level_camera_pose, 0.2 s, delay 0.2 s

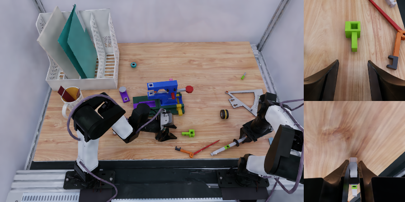R 393 895 364, 8 100 4, 40 0 -92, 12. L 93 890 396, 97 26 -1, -1 0 -100, 42. Camera 920, -1 85 53, 100 1 0
R598724341508600504540500408012 L523722349597526499499500400042

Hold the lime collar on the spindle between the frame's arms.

R598724341508600504540500408000 L529722349596527500500500400042
